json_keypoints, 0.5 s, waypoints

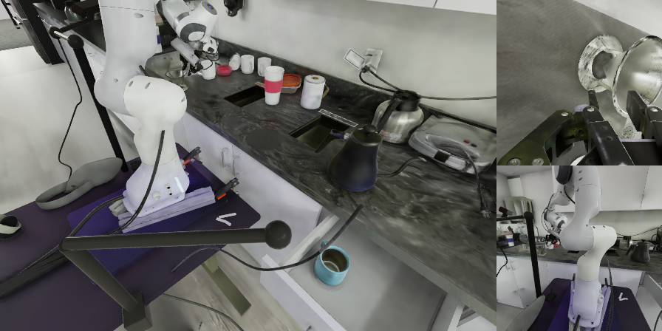R 395 477 111, -13 55 -83, -24 79 56, 34. Camera -181 -624 549, 50 56 -67, 74 -67 0
{"arm": {"points": [411.1, 411.3, 210.6, 401.9, 455.5, 96.3, 388.8, 498.0, 126.3]}}

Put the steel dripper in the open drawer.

{"arm": {"points": [399.7, 448.8, 169.3, 387.8, 491.5, 54.6, 375.9, 534.9, 84.8]}}
